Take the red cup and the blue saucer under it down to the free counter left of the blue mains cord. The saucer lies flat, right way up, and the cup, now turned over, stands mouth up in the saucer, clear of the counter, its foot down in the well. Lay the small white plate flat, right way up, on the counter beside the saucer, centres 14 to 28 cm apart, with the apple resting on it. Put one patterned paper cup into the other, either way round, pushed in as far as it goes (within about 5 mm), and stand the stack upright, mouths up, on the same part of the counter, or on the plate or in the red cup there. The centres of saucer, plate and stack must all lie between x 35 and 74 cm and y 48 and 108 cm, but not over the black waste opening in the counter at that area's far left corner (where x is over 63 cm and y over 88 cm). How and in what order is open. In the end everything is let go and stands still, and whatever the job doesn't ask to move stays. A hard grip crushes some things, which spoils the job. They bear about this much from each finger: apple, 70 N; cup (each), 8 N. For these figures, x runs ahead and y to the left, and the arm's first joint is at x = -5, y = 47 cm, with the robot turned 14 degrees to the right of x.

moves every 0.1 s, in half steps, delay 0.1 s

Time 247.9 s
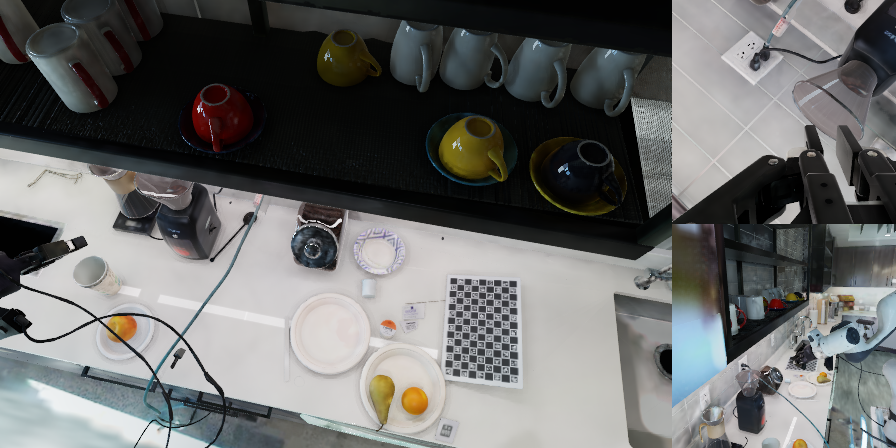C562 R383679339551555567427568500017e395619189

R562412502478484482500
R562410502478486482500
R564410502478486482500
R562412502478486482500
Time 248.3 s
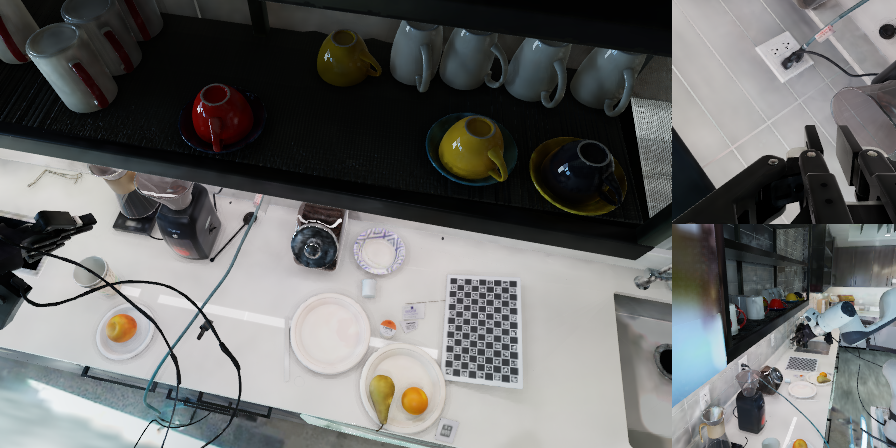C562 R395662340552557564437576484017e399621185

R564410502478486482500
R562410504478486482500
R562412506480486484500
R565412509482488484500
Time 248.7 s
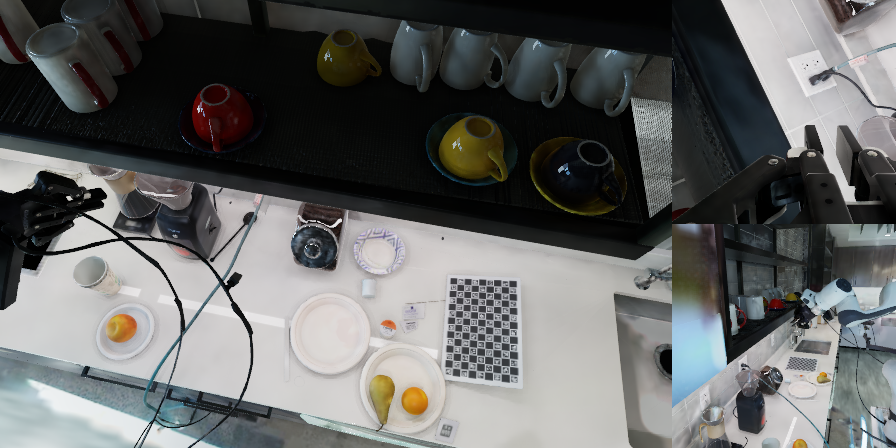C562 R409643340554559560451580465017e402621186

R569414513487492489500
R569414517490496495500
R570418523
R570416523
